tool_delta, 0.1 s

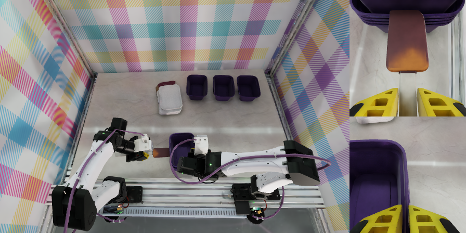R 66 820 320, -11 69 72, 99 8 8, 6. L -157 832 316, 62 79 6, 8 1 -100, 16. Camera 947, -3 85 52, 100 4 0

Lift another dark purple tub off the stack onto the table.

R506503493498500497494 L500500500500500500484
